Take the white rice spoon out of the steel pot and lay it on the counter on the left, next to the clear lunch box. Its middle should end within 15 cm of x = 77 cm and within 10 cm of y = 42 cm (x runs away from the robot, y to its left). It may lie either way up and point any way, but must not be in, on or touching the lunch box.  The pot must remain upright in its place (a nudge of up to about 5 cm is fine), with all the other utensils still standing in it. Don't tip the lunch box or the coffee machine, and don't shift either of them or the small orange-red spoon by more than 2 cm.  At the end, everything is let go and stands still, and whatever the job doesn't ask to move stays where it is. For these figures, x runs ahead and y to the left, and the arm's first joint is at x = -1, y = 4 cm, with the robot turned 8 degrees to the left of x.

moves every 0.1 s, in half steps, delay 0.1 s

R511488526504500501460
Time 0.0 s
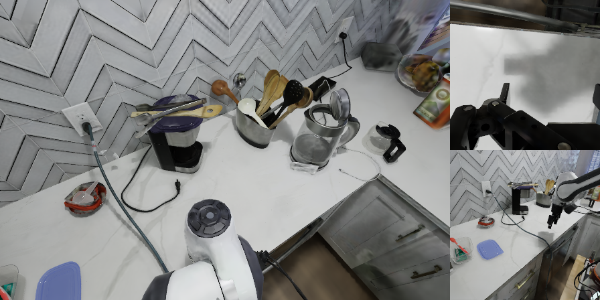C551 R487673282495600498420495440088e533562181

R523476552508502500460
R533466574513502501460
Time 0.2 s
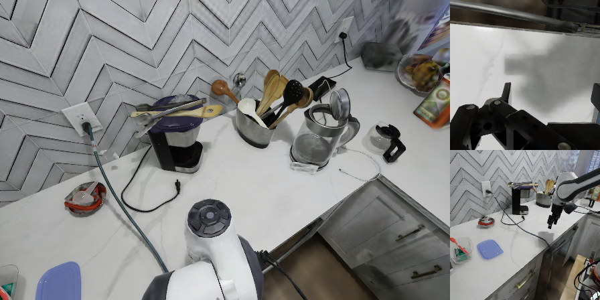C551 R487672284494600500420495441070e533562181

R542462593515500500460
R545462598515500500464
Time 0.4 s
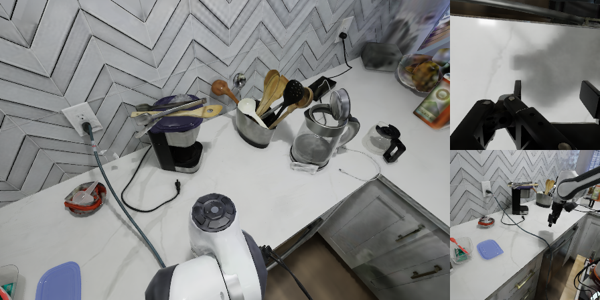C551 R490669290493600503419496441051e533562182

R546464600515500500474
R546464600514500499483
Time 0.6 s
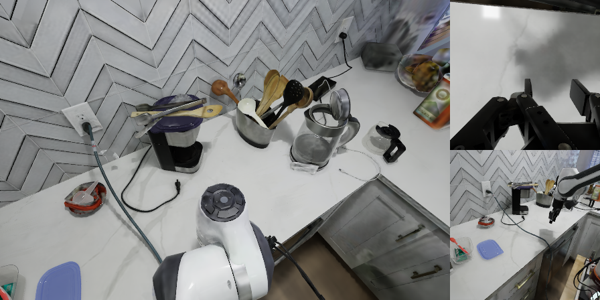C551 R492666295493600506419497442037e533562183

R546464602514500499493
R546464600514498497500
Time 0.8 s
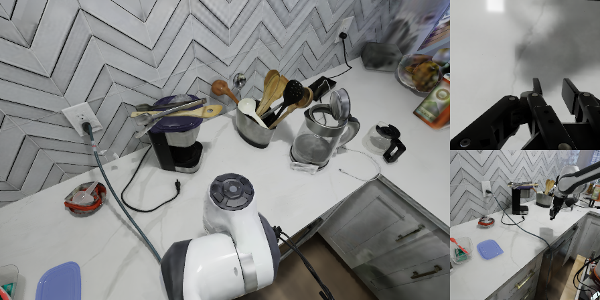C551 R494664301492599509418499442029e532561186

R546464602514498497500
R547464604514498499500
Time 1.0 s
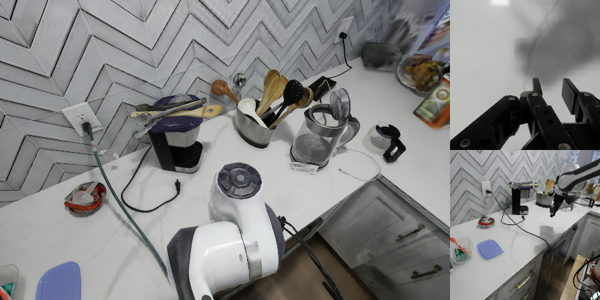C551 R497661307492599512418500442029e531561188

R544466602514500499500
R544466602514500499500
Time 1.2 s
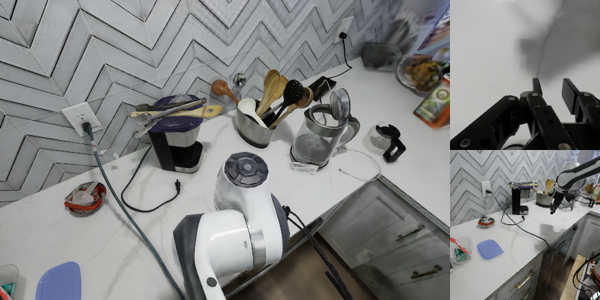C551 R500658314492598516418503443029e530561191

R541468603512500499500
R538468602513500501500
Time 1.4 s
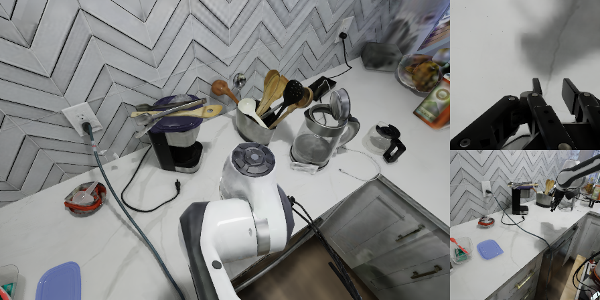C551 R504655322493598519418505443029e528560195

R535468605513500501500
R535470607513500501500
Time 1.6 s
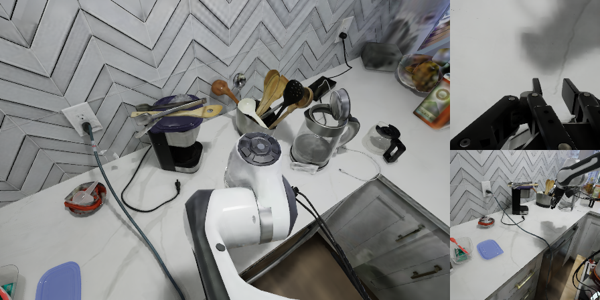C551 R506654326493597522417507444029e527560197

R533470607513498501500
R534472609513498501500
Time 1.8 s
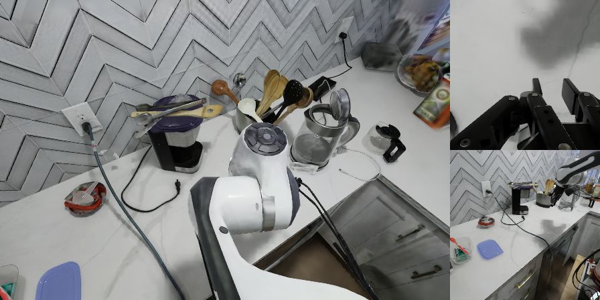C551 R508651333493597525417508444029e525561201

R534474611513500501500
R532474611513500501500
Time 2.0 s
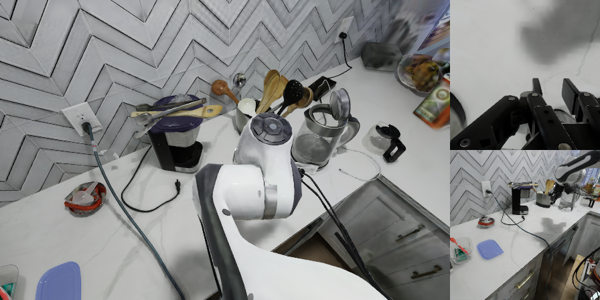C551 R511649341492596528417509445029e523561206

R532476611513500501500
R533478613513498501500
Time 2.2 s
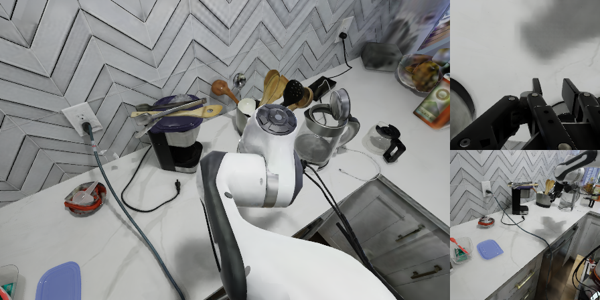C551 R513648346492595530417510446029e521562209

R533478613513498501500
R533480615513500501500
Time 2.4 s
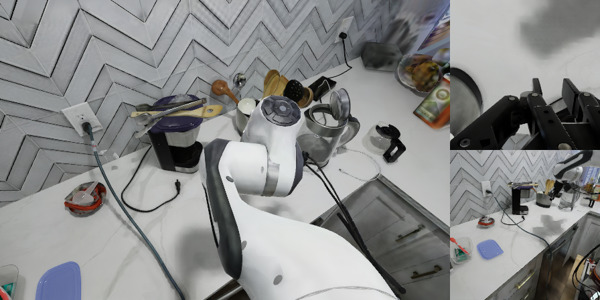C551 R515646353491594532417511446029e519563214

R532480618514500499500
R531482616514500499500
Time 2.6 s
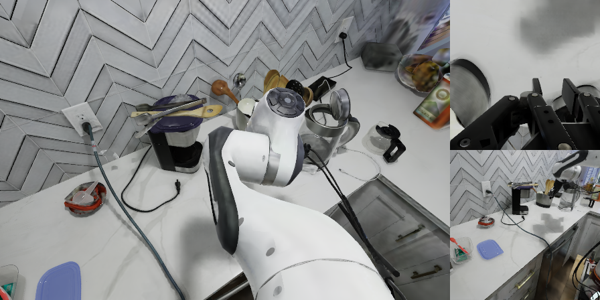C551 R517645360491593535416512447029e517564219

R530482618514500499500
R530482618514500499500
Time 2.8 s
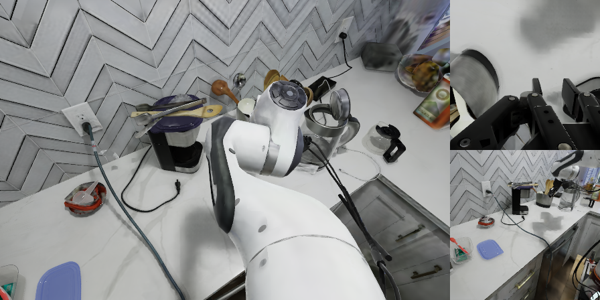C551 R518644367491592538416513448029e514566224

R530482618512498499500
R530484618512498499500
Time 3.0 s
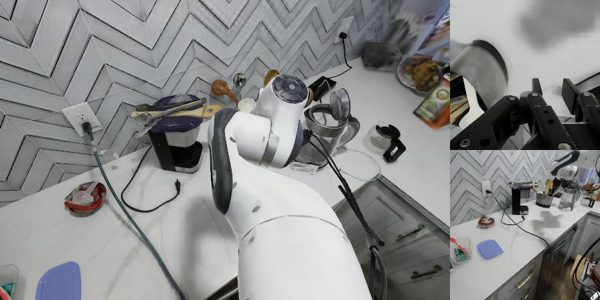C551 R521642376492591542415516449029e512570231

R527486613513498501500
R522488602511498501500
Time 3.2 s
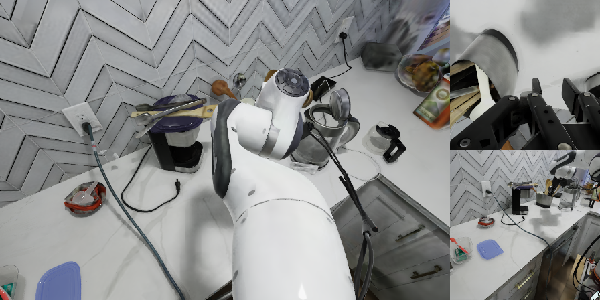C551 R524641383492589544415517450029e511573236

R513492575506496500500
R508492564
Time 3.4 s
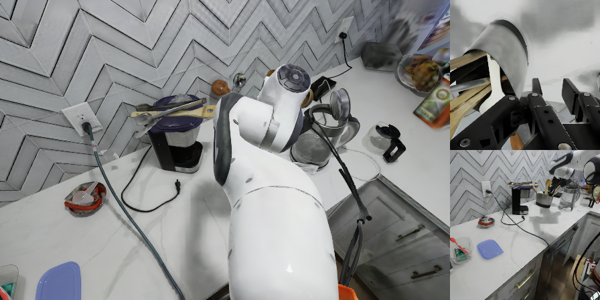C551 R525641388493588546415519451029e511576240

R504490555502496501500
R505488550505496503500
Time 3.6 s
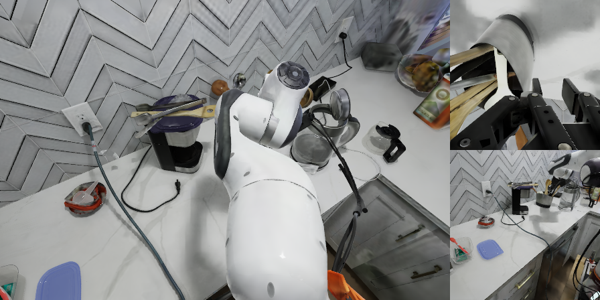C551 R525641390493588546415519451029e511577242

R505490546505496503500
R504492540503496503500
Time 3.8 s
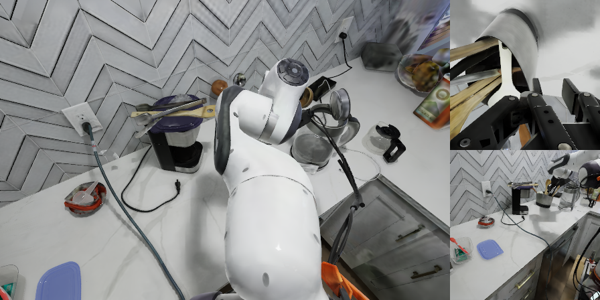C551 R526641394493588548415520451029e511579245

R503494534
R502492532503496503500
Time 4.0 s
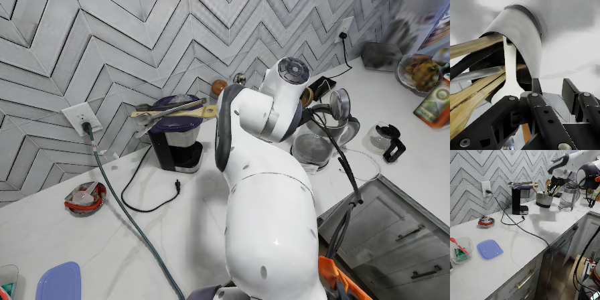C551 R527640396493587548415520452029e511580246

R502492531503496503500
R502492531503496503500
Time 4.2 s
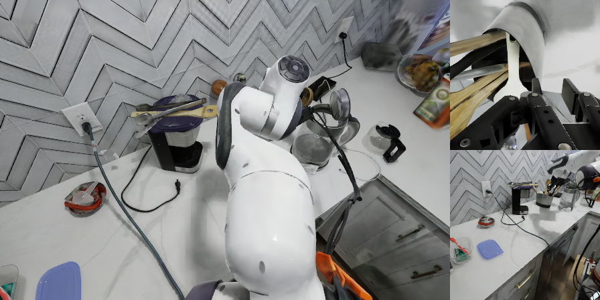C551 R527640397493587549415520452029e511581247

R500494525501494504500
R499496519501494504500
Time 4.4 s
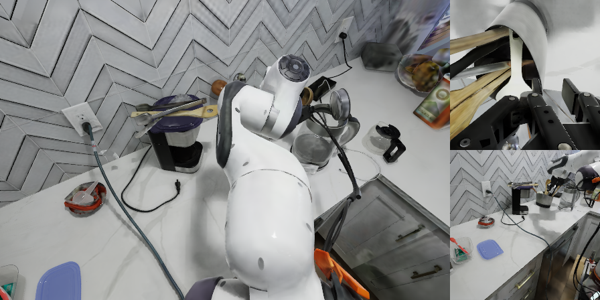C551 R527640398493587549415520452029e511582248

R497496513500494502500
R496496509
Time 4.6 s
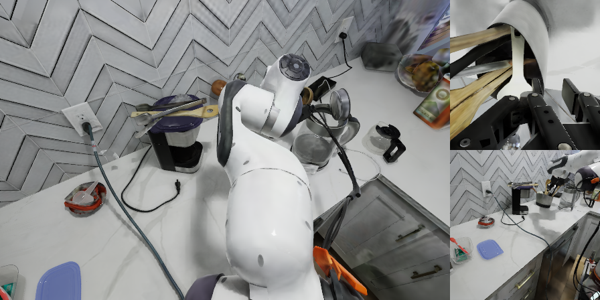C551 R527640399493587549415521452029e511583249

R496494507
R496494507
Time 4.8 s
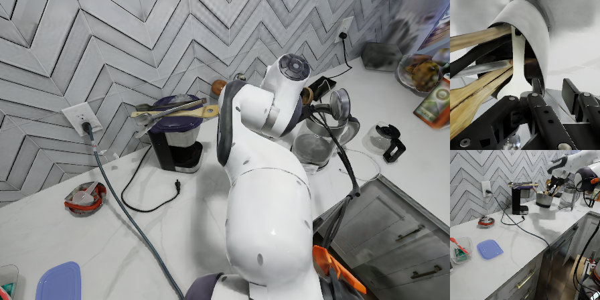C551 R527640399493587549415521451029e512583249

R498496507
R499498504
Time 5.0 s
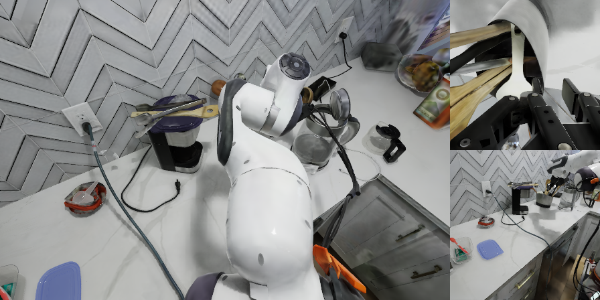C551 R527640400492587549415520450029e512583250

hold
hold
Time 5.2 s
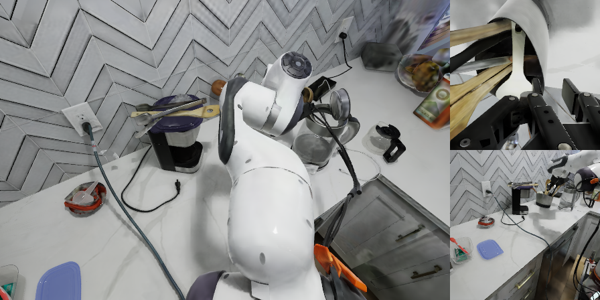C551 R527639400491587549416520450029e512584250

hold
hold
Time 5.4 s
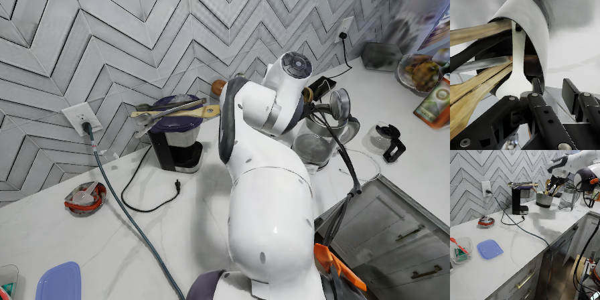C551 R527640400491587549416520450029e512584250

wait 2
R509516520497504497500
R519534541492508492500
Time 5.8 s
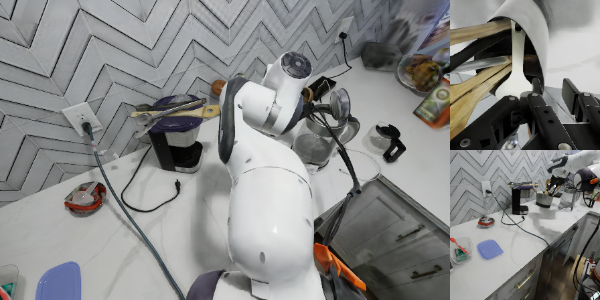C551 R527640400491587549416520450029e512585251

R526550563491512488500
R534560578490514484500
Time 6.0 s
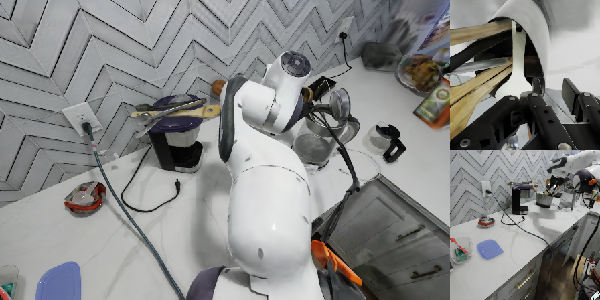C551 R528642403492588547416519450029e513588254

R535566580492514484500
R534568576494512485500
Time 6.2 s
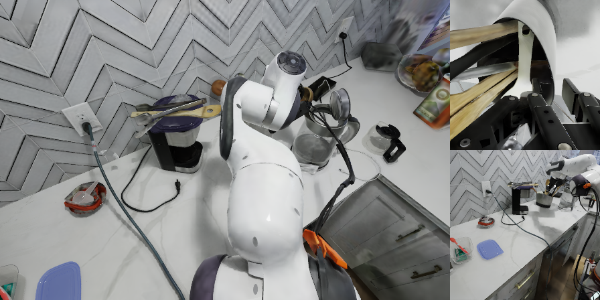C551 R530647407495589544415520451029e514595260

R527562559497510488500
R521554544499510490500
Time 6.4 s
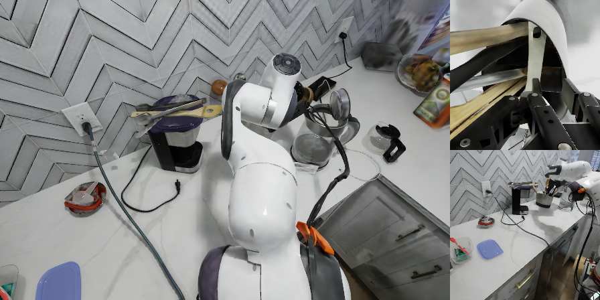C551 R532653412497590543415521451029e515602264

R513542528500508494500
R506536517500506494500
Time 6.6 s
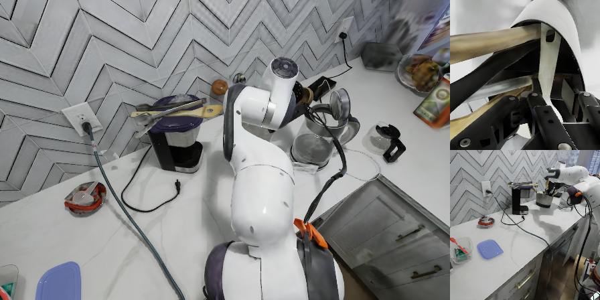C551 R533658414499590543415522452029e517608267

R503522512501506496500
R501516510501506496500
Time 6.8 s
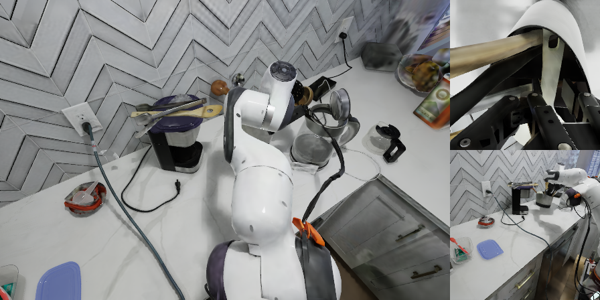C551 R534659414499590543415522452029e517609268

R501512510501506498500
R498510509501506498500
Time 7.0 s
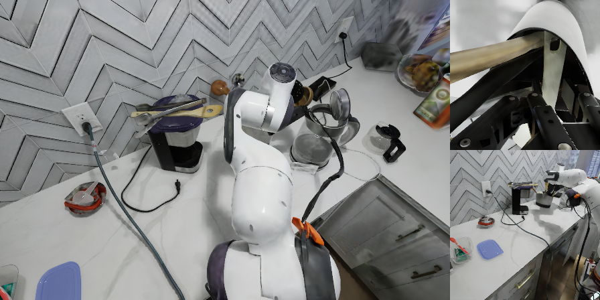C551 R534660415500590543415522452029e517609268

R500508506501506498470
R500506506501504498470
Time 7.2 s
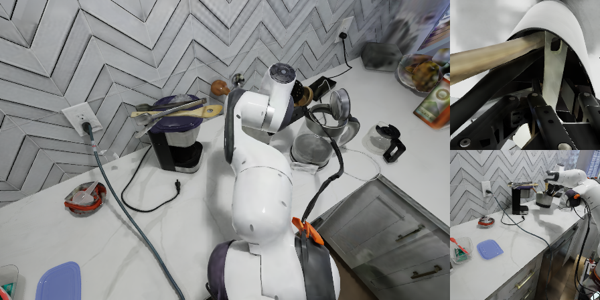C551 R534660415499590543415522452027e517610268

R500506506501504496473
R501502506503506495482
